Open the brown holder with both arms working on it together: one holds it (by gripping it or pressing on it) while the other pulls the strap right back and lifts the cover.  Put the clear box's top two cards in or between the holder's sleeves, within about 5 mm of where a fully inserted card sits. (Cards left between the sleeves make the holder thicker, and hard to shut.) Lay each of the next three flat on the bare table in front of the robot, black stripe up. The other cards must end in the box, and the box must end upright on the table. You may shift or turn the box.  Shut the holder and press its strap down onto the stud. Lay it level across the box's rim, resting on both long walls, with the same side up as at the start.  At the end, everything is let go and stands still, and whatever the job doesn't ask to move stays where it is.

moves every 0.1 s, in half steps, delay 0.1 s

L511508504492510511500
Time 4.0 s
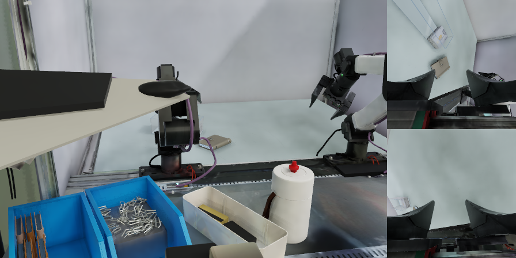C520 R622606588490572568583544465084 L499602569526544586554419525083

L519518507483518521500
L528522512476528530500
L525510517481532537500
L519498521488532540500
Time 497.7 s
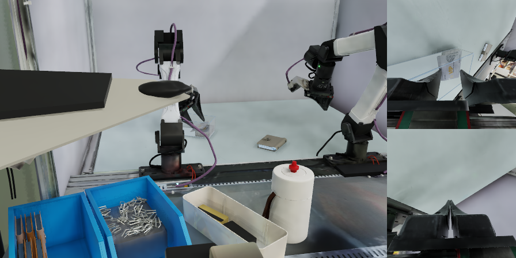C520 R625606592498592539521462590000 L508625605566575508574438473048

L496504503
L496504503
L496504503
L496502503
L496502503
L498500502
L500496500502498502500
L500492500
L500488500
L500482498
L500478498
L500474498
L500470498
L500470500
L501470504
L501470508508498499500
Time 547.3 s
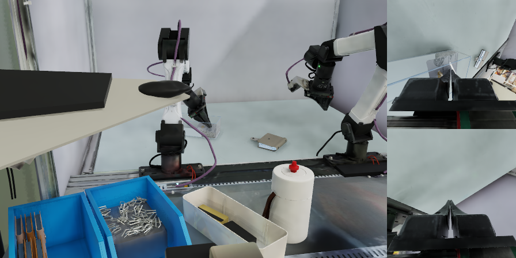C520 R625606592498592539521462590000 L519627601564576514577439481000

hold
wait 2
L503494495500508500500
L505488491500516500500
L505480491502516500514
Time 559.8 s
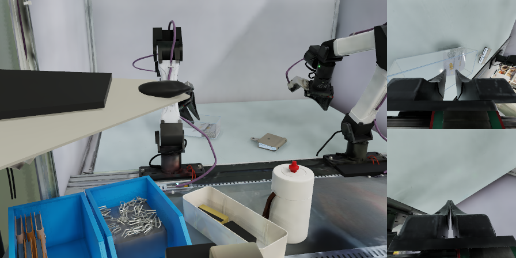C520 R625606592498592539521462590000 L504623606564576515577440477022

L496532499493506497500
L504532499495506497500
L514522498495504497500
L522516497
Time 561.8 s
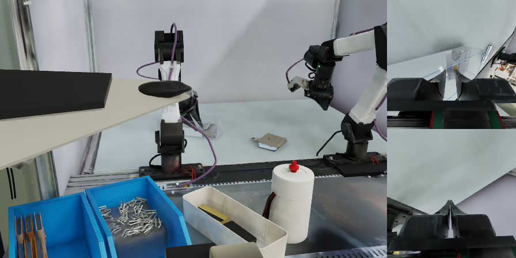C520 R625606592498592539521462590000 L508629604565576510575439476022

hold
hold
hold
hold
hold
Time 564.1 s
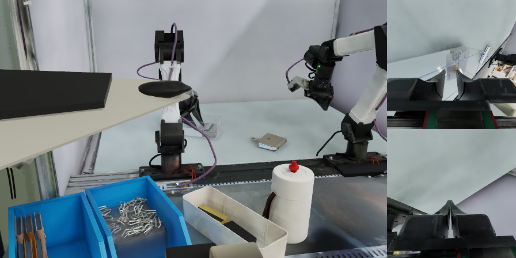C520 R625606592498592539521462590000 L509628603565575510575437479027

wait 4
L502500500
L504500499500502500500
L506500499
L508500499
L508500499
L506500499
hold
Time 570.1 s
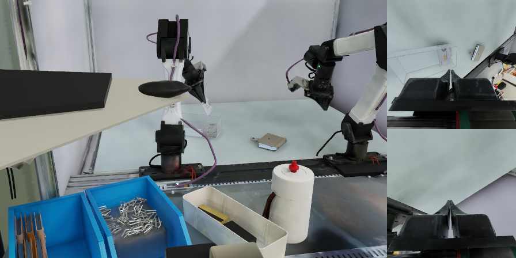C520 R625606592498592539521462590000 L513602604552584517584453471000

L452510558510500551500
L447526568508500553500
L445540569506502556500
L441542569504502556500
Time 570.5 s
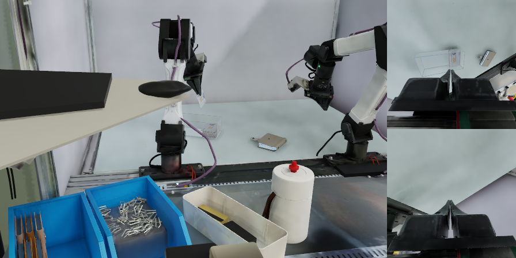C520 R625606592498592539521462590000 L507597613534591525592475469000

L440536572508504557500
L440530575510504557500
L440536574509502559500
L442540573509502559500
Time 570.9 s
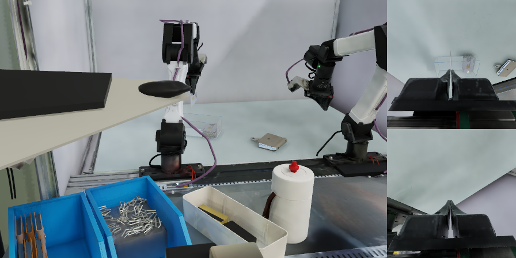C520 R625606592498592539521462590000 L501599625511594532595499468000

L444558571509500559500
L445570565509500559500
L450576562512500557500
L458574561515500550500
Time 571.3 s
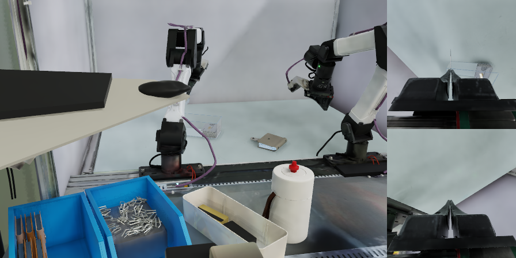C520 R625606592498592539521462590000 L495604633489593535592523468000

L465572550513500545500
L473560538509500533500
L477558534506498529500
L478556528506498527500
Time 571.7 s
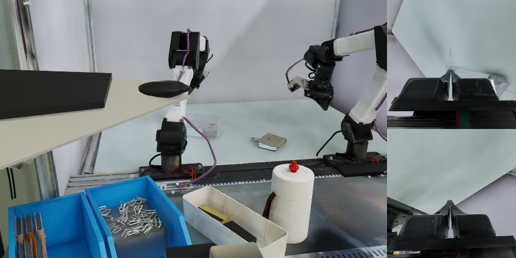C520 R625606592498592539521462590000 L492609638474587541587540470000

L479556525506498525500
L483560519502500524500
L485558518502500524500
L485556518501500522500
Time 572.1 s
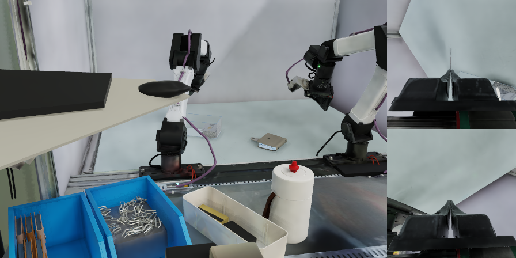C520 R625606592498592539521462590000 L490612640467584543584547472000

L484556516501498522500
L484554514501498520500
L485548510501498518500
L487544506498500514500
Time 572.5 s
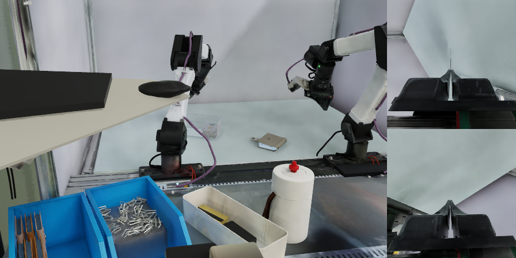C520 R625606592498592539521462590000 L489614642462581545581552474001

L489538506498500512500
L491538505497500510500
L490538503496500511500
L490540503496500511500
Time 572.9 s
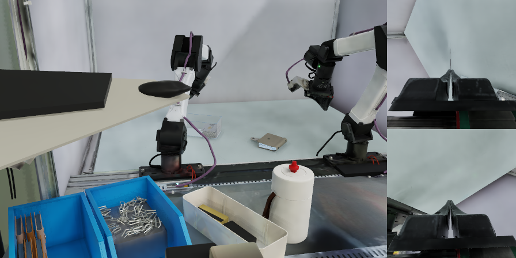C520 R625606592498592539521462590000 L489614642461580546580554475001

L492536501495500509500
L494526499497502507500
L498508500
L499494504
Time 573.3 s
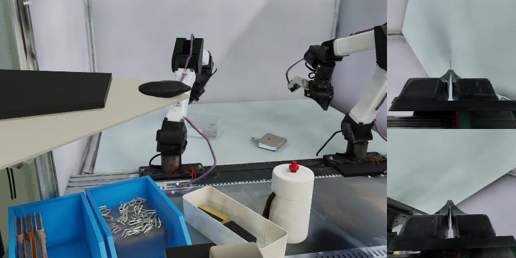C520 R625606592498592539521462590000 L488620642458580543578556472001

L501488506
L500490502
L502490500
L502490500
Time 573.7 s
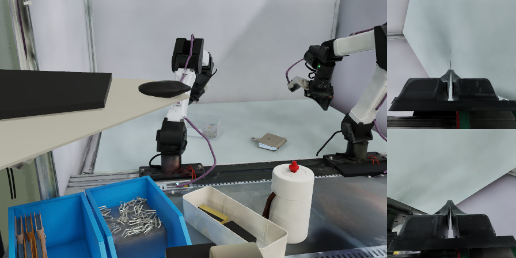C520 R625606592498592539521462590000 L488621643457579544577557472001

L502490500
L500492500
L500490500
L500490500
L512506496502498500508
L523522493
L535534489
L542546486
L540550486
L537556489
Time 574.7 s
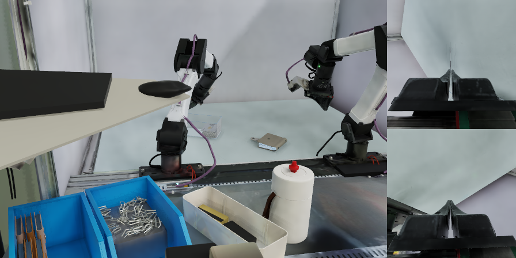C520 R625606592498592539521462590000 L493623641458579545577557471001

L525562488500494498500
L519566489498494500500
L509562491498494500500
L505560491496494499500
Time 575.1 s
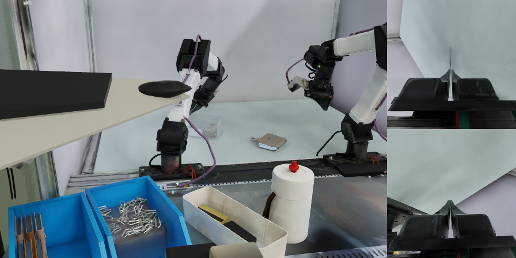C520 R625606592498592539521462590000 L498625641458577547576558472001

L501556490493494497514
L497552490492494497511
L503548490492496497511
L510540486492496497500
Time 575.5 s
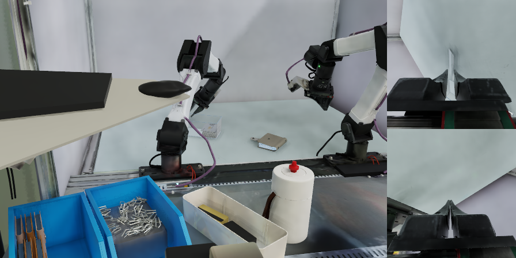C520 R625606592498592539521462590000 L498626641457577548576559474013

L522522485493496497500
L534506481493498497500
L532484473487498484496
L526462472483498468500
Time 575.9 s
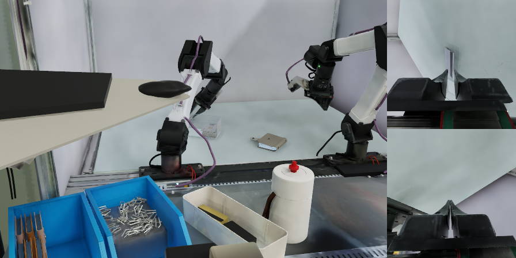C520 R625606592498592539521462590000 L501627639458577547577558473014

L516446469479498455500
L513430464476498447500
L513420454477496443500
L520422444479496440500
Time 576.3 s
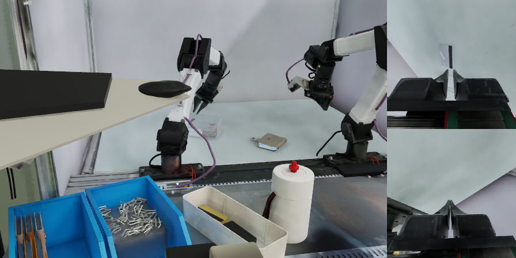C520 R625606592498592539521462590000 L504621637471587541584543468010

L531444425477498439500
L540464413475498437500
L543486405473498437500
L542504401471498438500
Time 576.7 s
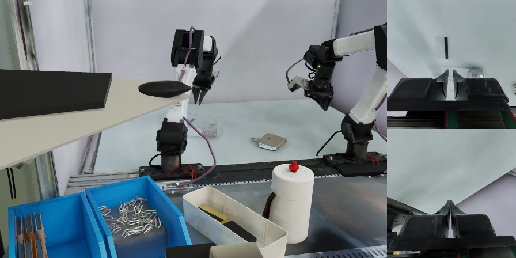C520 R625606592498592539521462590000 L507611629494593535592519467010

L543512405473498437500
L546508412475498437500
L549502422480496434500
L552494430484496432500
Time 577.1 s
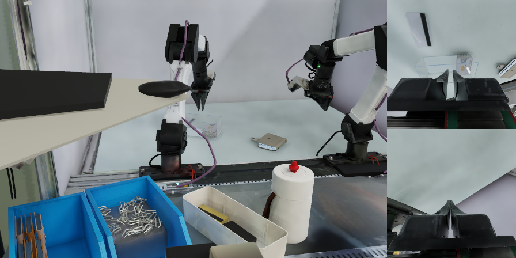C520 R625606592498592539521462590000 L510613614516596522594492467010

L554492429486496431495
L555490431486496431495
L554508454489496437495
L553522474490498445500
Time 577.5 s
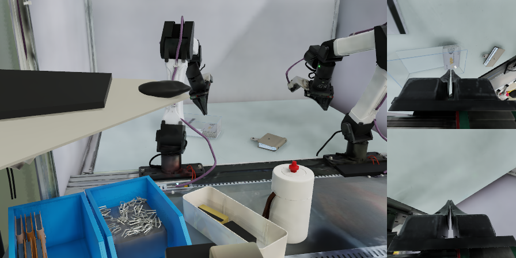C520 R625606592498592539521462590000 L515614602539591515590466471000

L547532491491498453500
L538528498492500463500
L532528499491498467500
L526532498490498473500
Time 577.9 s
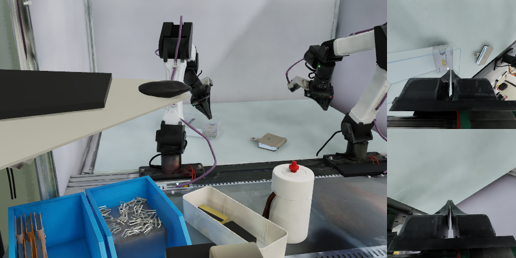C520 R625606592498592539521462590000 L519617600553584514583452472000

L523536493488498475500
L523534491487498478500
L521532491487500478500
L521530491487500478500
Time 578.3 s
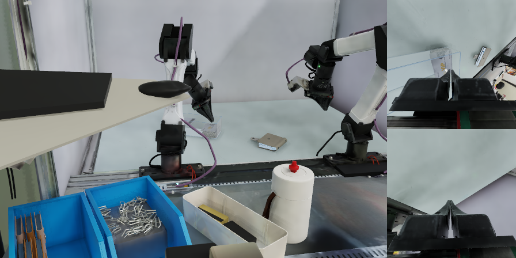C520 R625606592498592539521462590000 L521620601557581514581448472000

L519532489487500478500
L516528487487498480500
L514522488487498482500
L513514490487498484500
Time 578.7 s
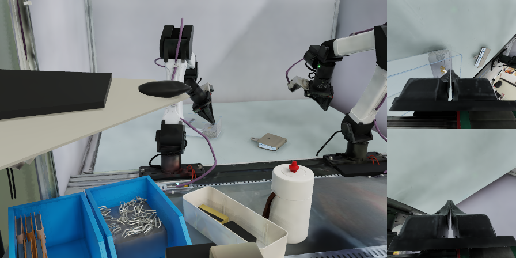C520 R625606592498592539521462590000 L523623600560579514579445472000

L511512490488498486500
L510514488488498486500
L510514488488500486500
L508512489488500488500
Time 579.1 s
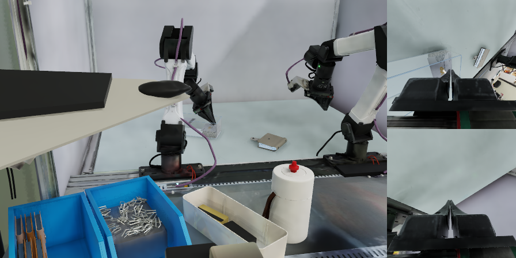C520 R625606592498592539521462590000 L523624601561578513578443473000

L507506491491500491500
L505498493495500495500
L503494495
L501496496
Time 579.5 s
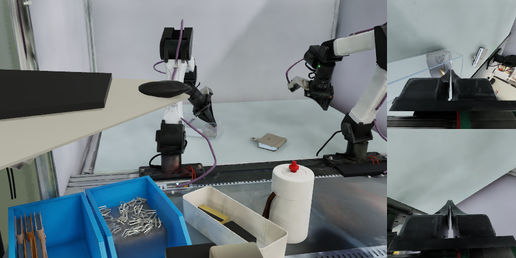C520 R625606592498592539521462590000 L524625600565576510575439476000

L499498496
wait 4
L504500497
L510500497
L510500497
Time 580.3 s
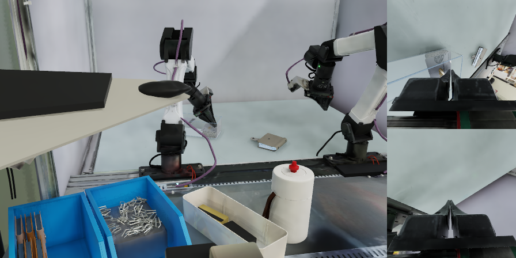C520 R625606592498592539521462590000 L524625599565575510575438477000

L510500501
L510500503
L511502504
L509504505506502501500
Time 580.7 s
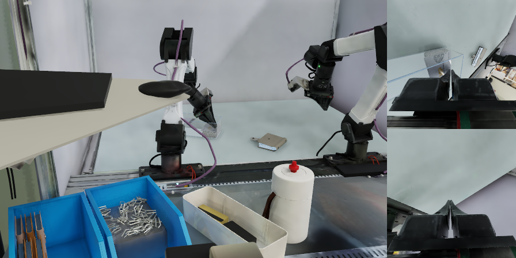C520 R625606592498592539521462590000 L524626598565576509575438479000

L507504509506502501500
L505506509508502501500
L506504511508502501500
L505504509506502501500
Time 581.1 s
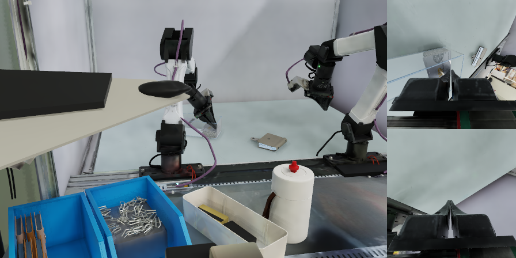C520 R625606592498592539521462590000 L525626598565575509575438479000

L505502509506502501500
L505502509506502501500
L505502509506502501500
L505502509506502501500
L505502509
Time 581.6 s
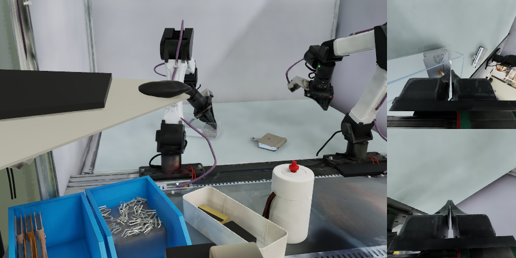C520 R625606592498592539521462590000 L525627598565575509575438478000

L503502508
L501502504
L499502504
hold
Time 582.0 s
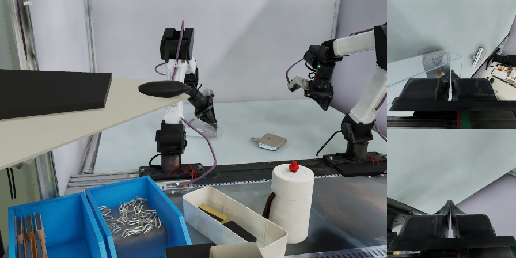C520 R625606592498592539521462590000 L526627599565575510575438477000

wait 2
L498502500502502502500
L498502502504504501500
L500504500507508503500
L500504500508510503500
L500502500508510501500
L500502500506508501500
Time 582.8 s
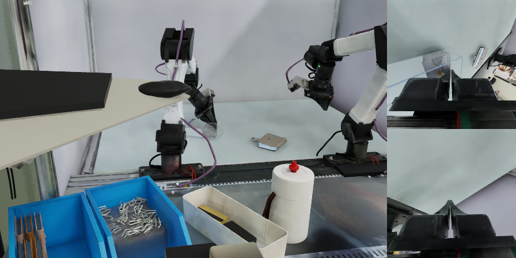C520 R625606592498592539521462590000 L526627599565575510575439474000

L498502502504504501500
hold
hold
L496502503
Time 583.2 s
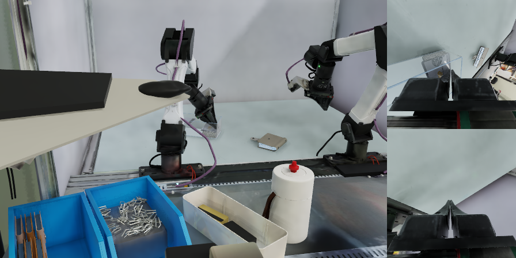C520 R625606592498592539521462590000 L526627599565575510575439472000

L492502503
L491500505
L489500506500498500500
L487500506500496500500
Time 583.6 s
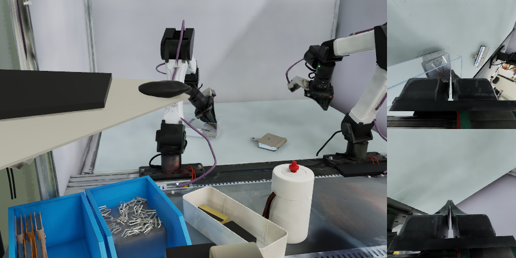C520 R625606592498592539521462590000 L526627599565575510574440470000

L487500506
L485500508500494500500
L483500509500492500500
L485500508498494500500
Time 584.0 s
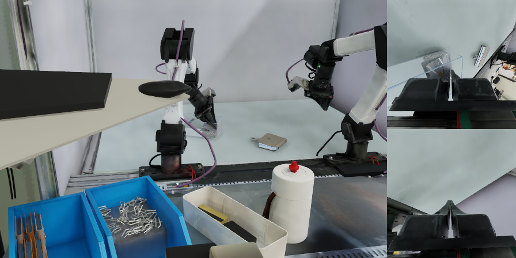C520 R625606592498592539521462590000 L525627599565575510574440470000

L487500506
L490500503
L492500503
L492498503
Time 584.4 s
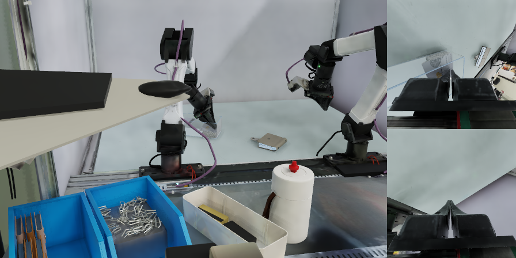C520 R625606592498592539521462590000 L524627600565576511575440470000

L492498503
L492498503
L496498501
hold
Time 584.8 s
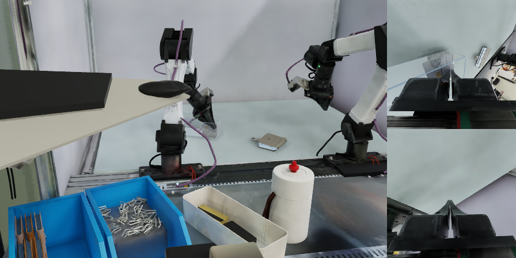C520 R625606592498592539521462590000 L524627600564576512575440471000

hold
hold
L504492497494498499500
L506484497490496497500
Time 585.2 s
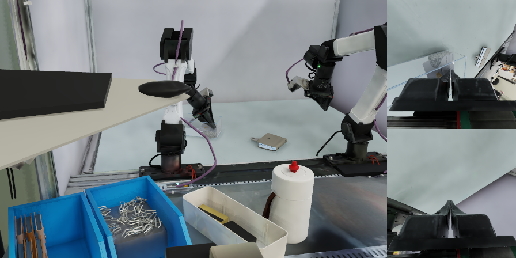C520 R625606592498592539521462590000 L523627600564576511575440472000

L504478497492496497500
L501476496493496497500
L472480502497498505500
L443480512501498510500
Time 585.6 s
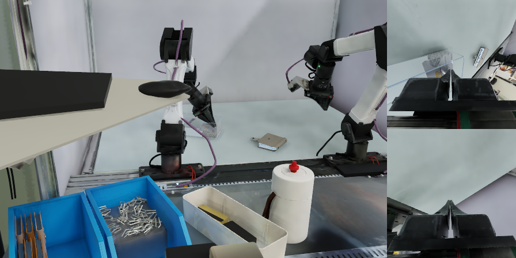C520 R625606592498592539521462590000 L523625600564576510576440475000

L438482517504500512500
L429496514507502517500
L438508507503506520500
L444514504503506518500
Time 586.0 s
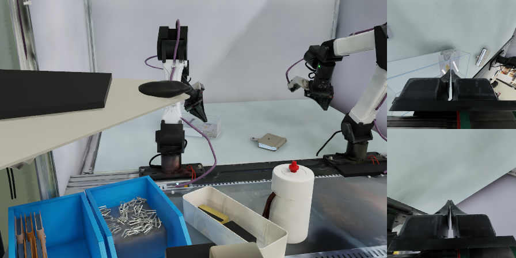C520 R625606592498592539521462590000 L514622604560579514579444476000

L452520505502506514500
L462524502501506508500
L474522502501506506500
L486522500503506504500
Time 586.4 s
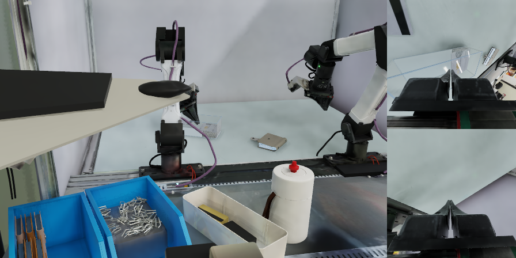C520 R625606592498592539521462590000 L507625606555582513582448476000

L492518501504504501500
L496518501
L496520501
L500524498
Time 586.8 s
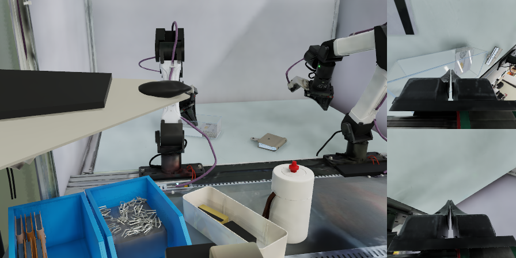C520 R625606592498592539521462590000 L505627606555583513582449475000

L503526495
L505526491
L507522491
L507518491
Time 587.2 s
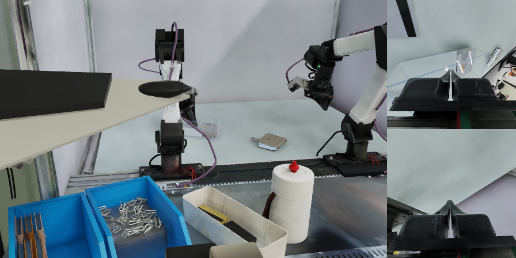C520 R625606592498592539521462590000 L505628606555582514582449475000

L507516491
L507514491
L507514491
L505510493
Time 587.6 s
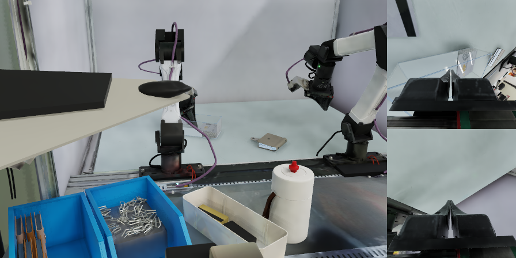C520 R625606592498592539521462590000 L505629606555582514582449474000

L502504498
hold
hold
hold
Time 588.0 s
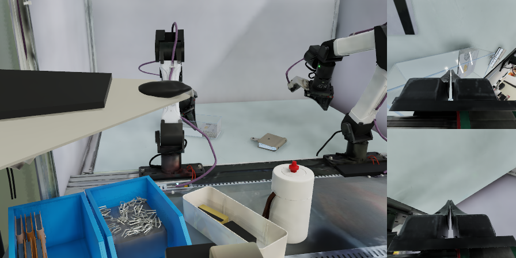C520 R625606592498592539521462590000 L505631606555582514582449474000

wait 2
L510498497500504500500
L516498496
L516498496498504500500
L514498496
L508498497496496501500
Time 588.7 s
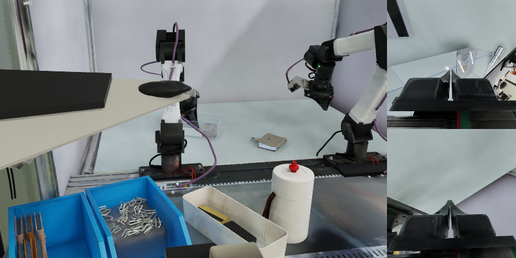C520 R625606592498592539521462590000 L507631605555582513582450472000

L508496499494494499500
L510496497492492499500
L512496496490490499500
L512496496490488499500
